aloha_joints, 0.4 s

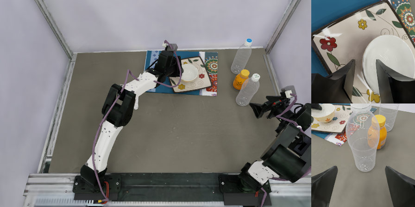R joints -44 82 27 34 -68 -15, 322 -406 131, 90 41 -14, 41 -91 -7, 86. L joints -32 143 115 -1 1 -22, 563 -62 62, 73 -48 -50, -35 -88 33, 37. Camera -162 10 959, 50 5 -86, 1 -100 -5
[-0.553, 2.502, 2.005, -0.019, 0.024, -0.376, 0.42, -0.776, 1.427, 0.480, 0.599, -1.187, -0.261, 0.99]

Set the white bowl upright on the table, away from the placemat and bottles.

[-0.551, 2.507, 2.006, -0.010, 0.022, -0.387, 0.00, -0.779, 1.408, 0.497, 0.628, -1.208, -0.263, 1.00]
